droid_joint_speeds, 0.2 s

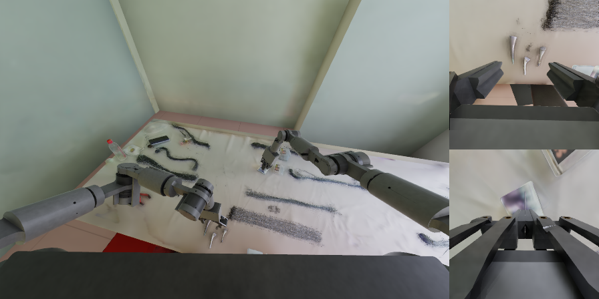R joints 155 -82 -84 -7 11 65 65, 739 -281 42, 11 7 -99, -87 -48 -13, 0. L joints 33 95 -7 -96 -54 94 -100, 325 63 152, -1 0 -100, -23 -97 0, 72. Torso joints 40. Base. Camera 108 -2 892, 69 1 -72, 1 -100 0

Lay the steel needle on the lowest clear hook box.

[0.08, 0.01, -0.01, 0.24, 0.01, -0.17, -0.03, 1.00, 0.00, 0.00, 0.00, 0.00, 0.00, 0.00, 0.00, 0.00, 0.000, 0.000, 0.000, 0.00]
